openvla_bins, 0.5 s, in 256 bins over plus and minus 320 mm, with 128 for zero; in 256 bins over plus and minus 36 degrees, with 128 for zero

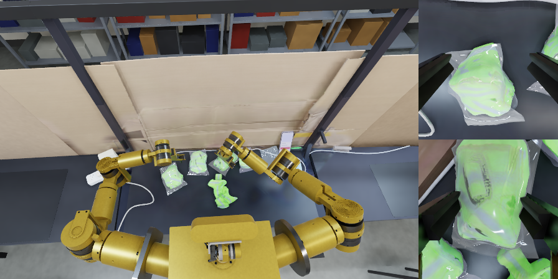R 95 128 1376, 5 20 98, 74 65 -17, 66. L -220 140 1329, -4 33 94, 98 -17 10, 90. Camera 1292, -1 -51 -86

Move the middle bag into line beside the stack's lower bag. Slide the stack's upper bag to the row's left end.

128 128 128 128 128 128 71 129 136 123 128 121 116 254
